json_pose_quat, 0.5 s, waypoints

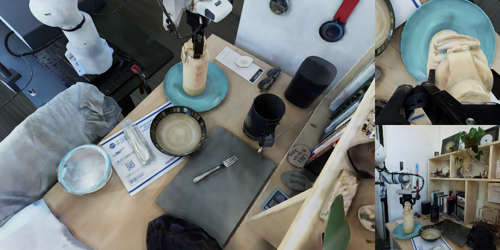R 403 187 221, -4 -2 -100, -69 72 1, 70. Camera 773 -280 826, -30 34 -89, 76 65 -1
{"arm": {"position": [0.403, 0.187, 0.221], "rotation": [0.020, 0.372, -0.928, 0.003], "gripper": 0.070}}

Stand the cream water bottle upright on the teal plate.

{"arm": {"position": [0.404, 0.189, 0.223], "rotation": [0.002, 0.365, -0.931, -0.001], "gripper": 0.030}}
